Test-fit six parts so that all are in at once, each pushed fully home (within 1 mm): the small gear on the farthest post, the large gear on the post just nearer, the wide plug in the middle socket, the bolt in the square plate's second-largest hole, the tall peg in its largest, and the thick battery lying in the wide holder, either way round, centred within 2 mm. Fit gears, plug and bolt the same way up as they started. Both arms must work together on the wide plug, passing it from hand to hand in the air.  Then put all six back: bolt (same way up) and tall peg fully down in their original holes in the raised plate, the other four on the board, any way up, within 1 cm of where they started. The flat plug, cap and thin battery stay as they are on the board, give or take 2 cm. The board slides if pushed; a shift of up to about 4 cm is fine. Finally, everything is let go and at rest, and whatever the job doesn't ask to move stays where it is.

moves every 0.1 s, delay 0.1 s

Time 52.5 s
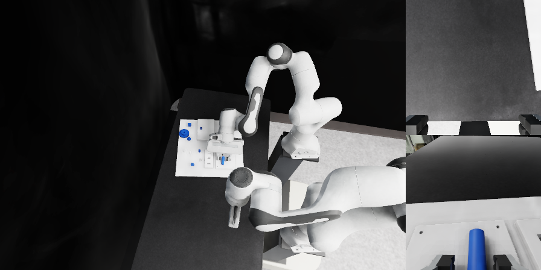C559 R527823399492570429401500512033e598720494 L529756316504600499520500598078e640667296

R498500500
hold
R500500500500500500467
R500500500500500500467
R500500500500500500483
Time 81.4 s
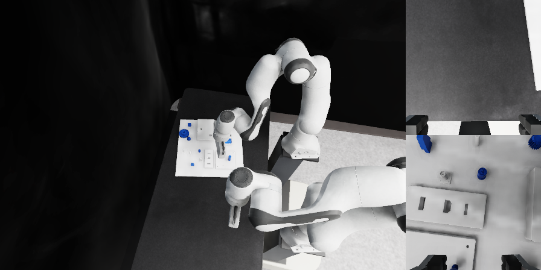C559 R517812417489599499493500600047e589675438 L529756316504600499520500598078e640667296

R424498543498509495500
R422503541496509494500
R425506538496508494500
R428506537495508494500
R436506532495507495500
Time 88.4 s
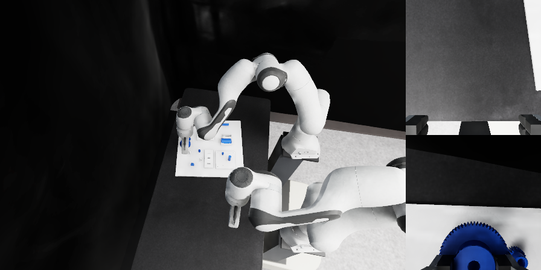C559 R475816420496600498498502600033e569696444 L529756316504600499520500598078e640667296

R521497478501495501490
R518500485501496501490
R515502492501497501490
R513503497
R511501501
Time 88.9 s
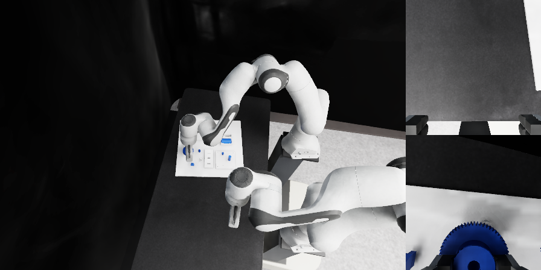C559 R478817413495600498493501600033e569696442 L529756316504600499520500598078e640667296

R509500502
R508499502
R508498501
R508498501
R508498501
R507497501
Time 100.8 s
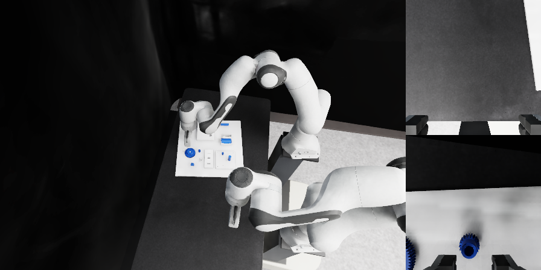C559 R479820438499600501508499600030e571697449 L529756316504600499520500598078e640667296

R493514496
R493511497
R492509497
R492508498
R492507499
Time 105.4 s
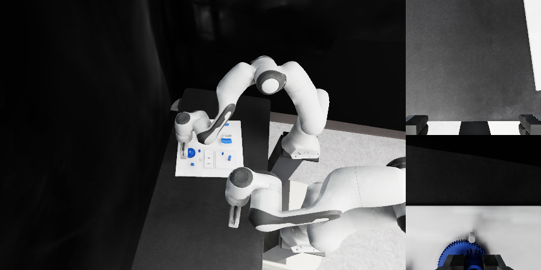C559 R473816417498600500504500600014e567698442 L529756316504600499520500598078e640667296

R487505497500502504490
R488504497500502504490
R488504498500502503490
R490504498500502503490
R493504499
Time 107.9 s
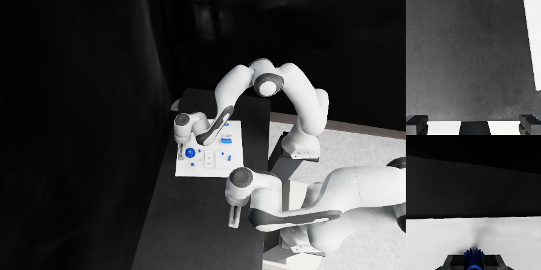C559 R470819417494600500506500600014e565701441 L529756316504600499520500598078e640667296

R502505499
R501505500
R500505500
R500505500
R499505500
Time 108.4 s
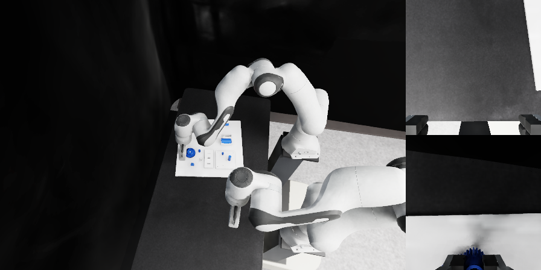C559 R470820417494600500506500600014e565701441 L529756316504600499520500598078e640667296

R499505500
R500505500
R500505499
R500504499
R500504499
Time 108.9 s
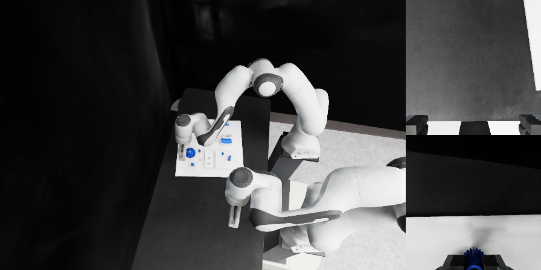C559 R470821417493600500506501600014e565701441 L529756316504600499520500598078e640667296

R500504500
R499504500
R499504500
R498504499
R496504499
R497504499
R497504499
R498502499
R499500500
R499500500501500498490
R500501500501500497490
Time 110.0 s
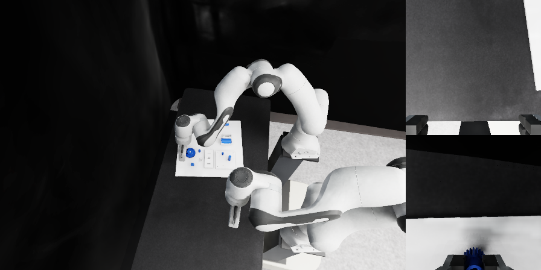C559 R470822416494600499506501600014e564703441 L529756316504600499520500598078e640667296

R500503500501500496490
R500504500501500495490
R500505499501500495490
R500505499501500494490
R500505499501500495490
R500505499501500496490
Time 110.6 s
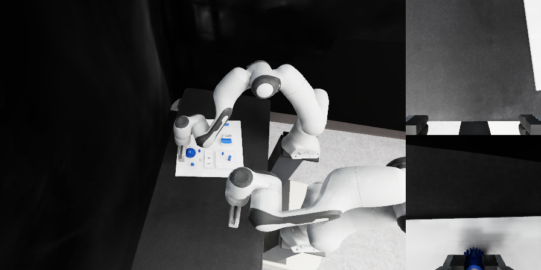C559 R470824417496600500506500600014e564704441 L529756316504600499520500598078e640667296

R500503499500500497490
hold
hold
hold
hold
hold
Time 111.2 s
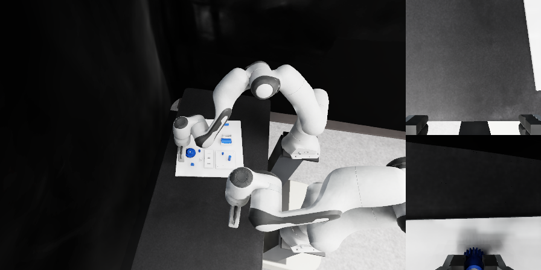C559 R470825416498600501506500600015e563705441 L529756316504600499520500598078e640667296

hold
hold
hold
hold
hold
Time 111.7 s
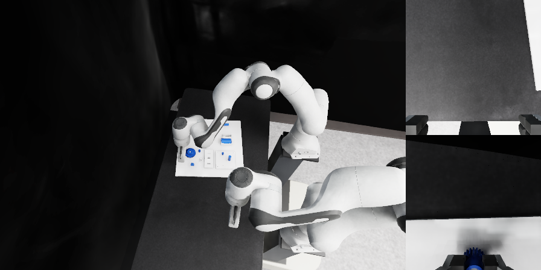C559 R470825416499600501506499600015e563705441 L529756316504600499520500598078e640667296

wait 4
R500500500499500499517
R500498500499500499517
R500497500499500499516
R498493499
R498487499 L498501504500499499460
R498481499 L497503508500497499460
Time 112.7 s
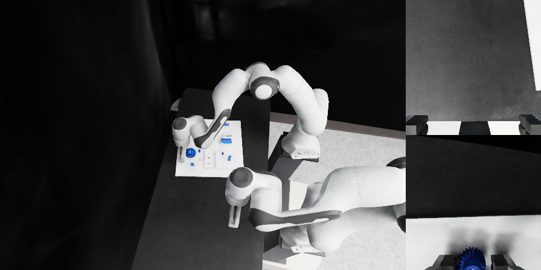C559 R470826417500600502507498600029e563706441 L529756316504600499520500598070e639667296

R498470501 L492507520501493497475
R499460502498499502500 L487511532502489495500
R503456514498498506508 L479518550503484491509
R508455528498497510508 L472524562503480489500
R519463549498496515500 L465530573503476486500
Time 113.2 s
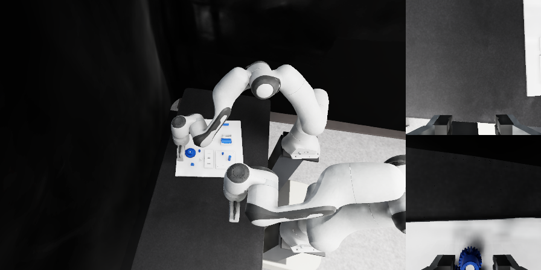C559 R469821418498600502506498600034e564704442 L528758324507600502508497600036e634665297

R528471564499495519500 L461534580503474484500
R535478574500494521500 L458536584504473483500
R538481576501493522500 L457537585505472483500
R536481567501493521500 L457536585505472484500
R533480557501493519500 L458535584504471484500
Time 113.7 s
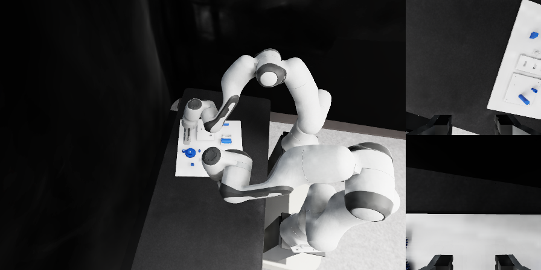C559 R474818443476597499502502600036e572696452 L518768352521597512474494596036e605661306

R527480543501494516500 L461532580504473485500
R522481533502495514500 L463530576504474486500
R517484523502495511500 L467526568504477488500
R514488516502496509500 L470523560504480489500
R511490508501496506500 L475518550503483491500
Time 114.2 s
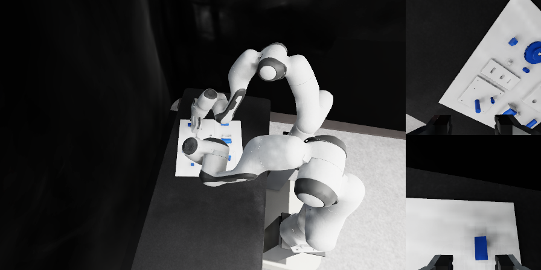C559 R481819460460592498498501600036e577695459 L507778379531592524444497583036e580668316

R508493502501497505500 L478515542503486493500
R505492498501497504500 L483510532503489495500
R503490496500497504500 L487507524502492496500
R502489496500497504500 L491504516502494498500
R502488497500497504500 L494502511501496498500
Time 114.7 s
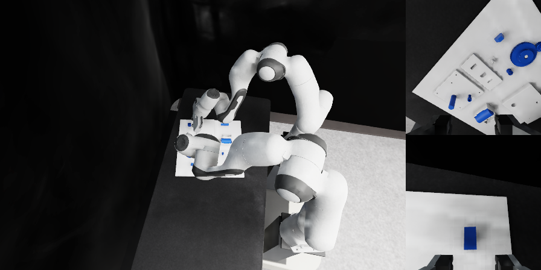C559 R483820462459591499497500600036e577696459 L501783390534589530433500574036e570673321

R502488497500497504500 L495501509501497499500
R502488497500497504500 L496501508501497499500
R503489499500498503500 L497502507
R504491500 L497502507
R505492502 L497502506
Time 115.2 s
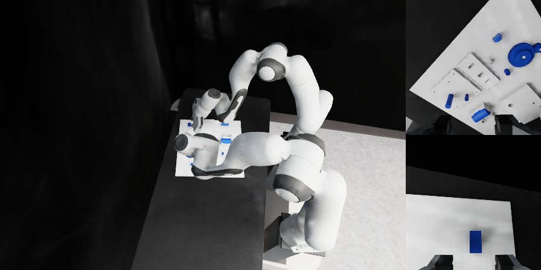C559 R482819461456590497495501600036e577696460 L500782391534589531432500573036e569674321

R504493502 L497502505
R503494501 L498502503
R502496500 L499501502
R501498499
hold
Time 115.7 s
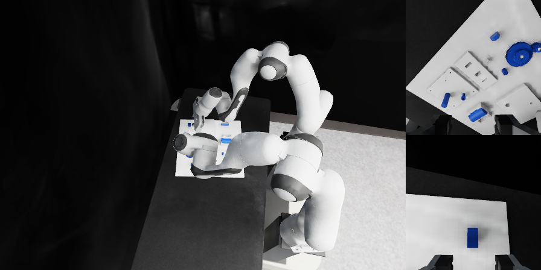C559 R484817462455589498495500600036e578694459 L500783393534588532431500572036e568675322

hold
R499502499
R498502500
R499502500
R499502500
R499502500
R498501500
R498501500
R495506501
R492510501
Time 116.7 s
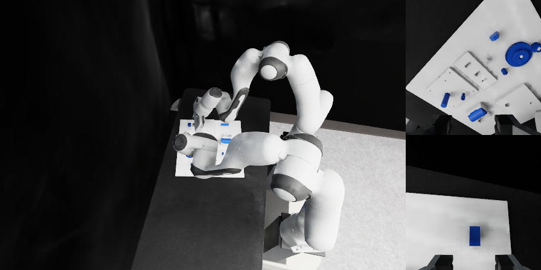C559 R484817461456590498495500600036e578694459 L500783393534588532431500572036e568675322

R489515501
R487520501
R485523501
R483524501
R484521501
R485517501
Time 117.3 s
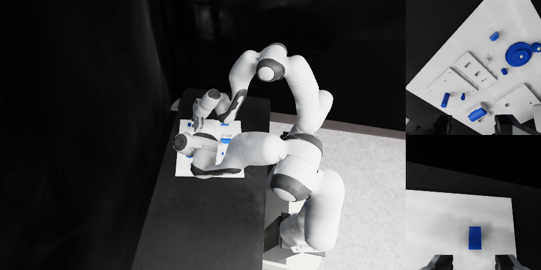C559 R483821461457590497495501600036e576697460 L500783393534588532431500572036e568675322

R487513501
R488510501
R490508501
R490507501 L501501499
R491507501 L501501499
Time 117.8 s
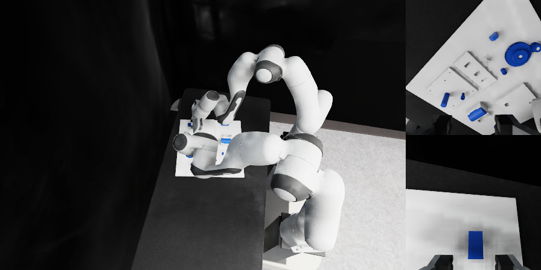C559 R482824461457590497494500600036e574699460 L499783393534588532431500572036e568675322

R491507501 L501501499
R492506501 L501501499
R494505500
R496503500
hold
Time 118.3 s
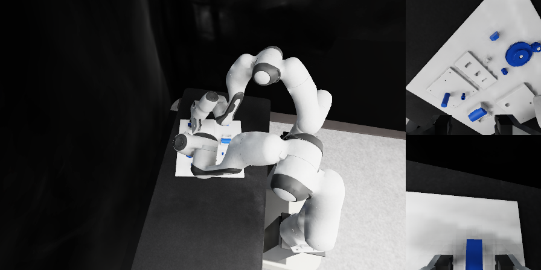C559 R480825461456590498494500600036e572701459 L500783393534588532431500572036e568675322

hold
R501498501
R501498500500500500465
R502498500500500500465
R502498500500500500481
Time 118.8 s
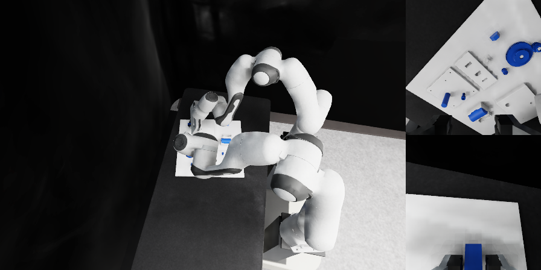C559 R479826462456590498495500600015e572702459 L500783393534588532431500572036e568675322

R502498500500500499490
R502498500500500499490
R502498500500500499489
R502498500
R502498500
R502498500
R502498500
R502498500
R502498500
R501498500
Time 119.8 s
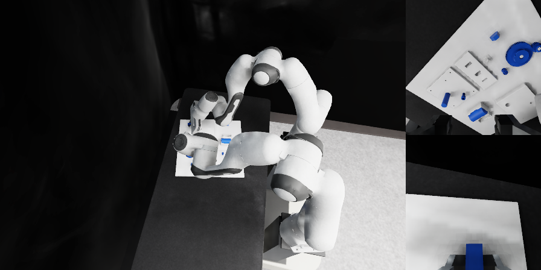C559 R479826462456590497495501600011e572702459 L500783393534588532431500572036e568675322

R501498500
R501499499
hold
R502500499
R502500499
R502500500
hold
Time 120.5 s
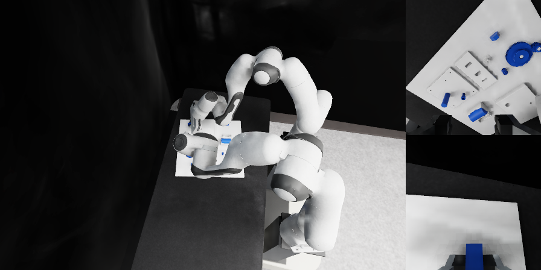C559 R479825462456590497495500600011e572701460 L500783393534588532431500572036e568675322

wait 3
R500495500
R500490500
R501477498
R503466497500499500490
R509459488501495499490
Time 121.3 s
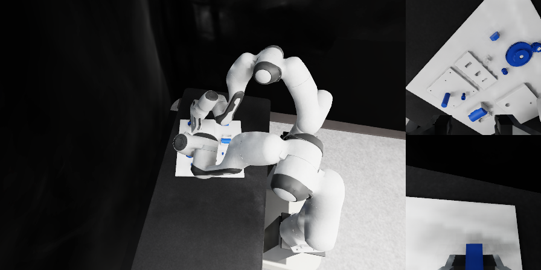C559 R479822461456590497495500600011e574699460 L500783393534588532431500572036e568675322

R515456481501491499490
R526462466501484497490
R535468454501479496490
R542475445502475496490 L501501503
R545479441502473496490 L501502508
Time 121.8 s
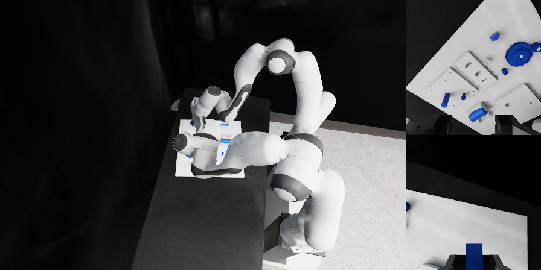C559 R485808450459591491477500597012e585688461 L500783393534588532431500572036e568675322

R544482442502472496490 L503505519
R542482444503473496490 L505508530
R535483452502476497490 L506512541
R530484459502479498490 L505515547
R522486469502484499490 L502517546
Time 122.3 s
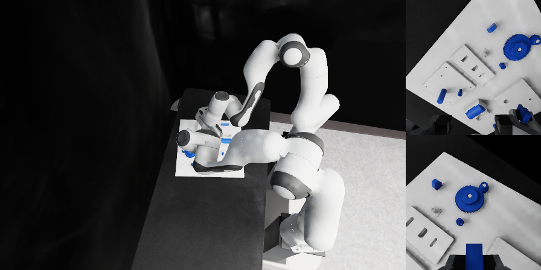C559 R501802427471593480444501583012e595681462 L502784399533589532431500572036e568675324

R517487476501487500490 L498517543
R509489485501491500490 L494515534
R504490491501494501490 L492513526
R499492497 L491509518
R495493501 L492507513
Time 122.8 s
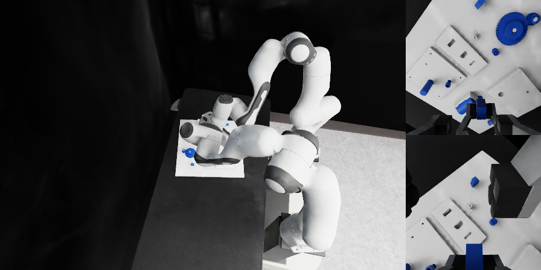C559 R509800417477594476431502572012e599679463 L505787410533589532431500572036e566678328

R494494503 L493506511
R493493503 L494505510
R492493503 L494505510
R492493503 L494505510
R493494503 L495505509
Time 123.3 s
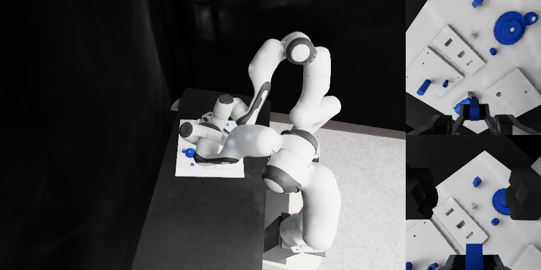C559 R509799417477594476430501571012e599679463 L504787411533589533430500572036e565679329

R493495502 L496505506
R494496501 L498504503
R495497500
R496499499 L500499498
R498500499 L501497497
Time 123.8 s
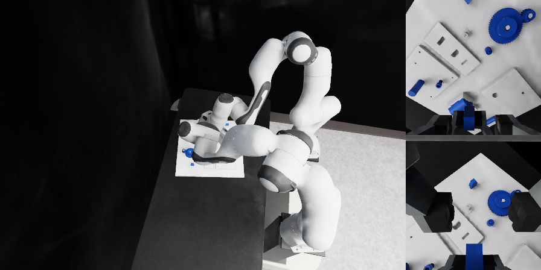C559 R508798418476594477430500572012e600678462 L502789413534588533430500572036e563682331

L502496497
L502497497
L502497497
R500501498 L502497497
R500501498 L501497497
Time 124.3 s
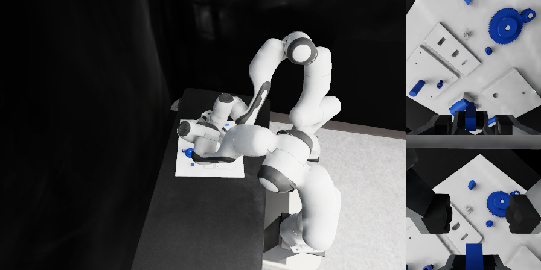C559 R508798418475594477431499572012e600678462 L503789413534588532431500572036e563682331

R500501498 L501498497
R500501498 L501498497
R500501498 L501499497
R500501499 L501500497
L501501497
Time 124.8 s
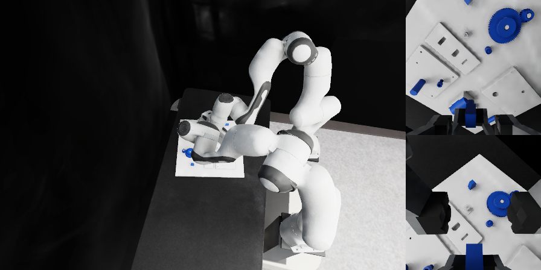C559 R508798418475594477431500572012e600678462 L503788413534588532431500572036e563681330

L501501497
L501501498
hold
hold
hold
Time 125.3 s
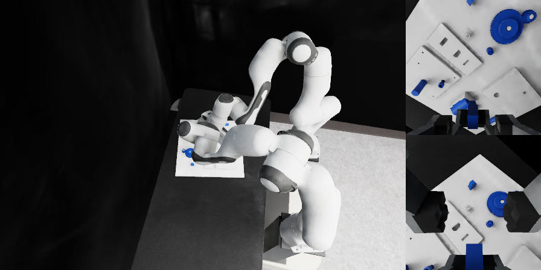C559 R508798417475594477431500572012e600678462 L503789413534588532431501572036e563681330

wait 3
L502505502502501501500
L504509503504502501500
L505512505504502501500
L506515507504501501500
L505515509504501500500
L504515510504500500500
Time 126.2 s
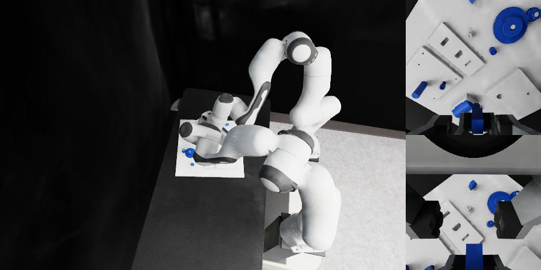C559 R508798417476594477431500572012e600678462 L505791412534589532431500573036e563681330

L502514511504500500500
L500513511504500500500
L499511511504500500500
L499510510504500500500
L499508510504500500500
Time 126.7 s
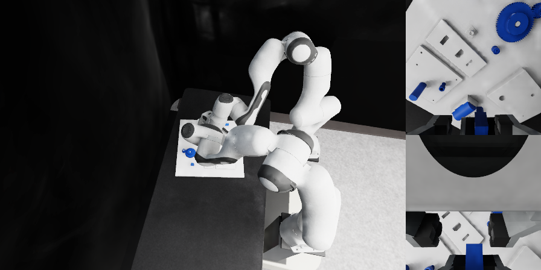C559 R508798417476594476431500572012e600678462 L506793413533589532431500573036e563682331

L499507510504500499500
L499507510504500499500
L499507510504500499500
L498506509503500500500
L498505507
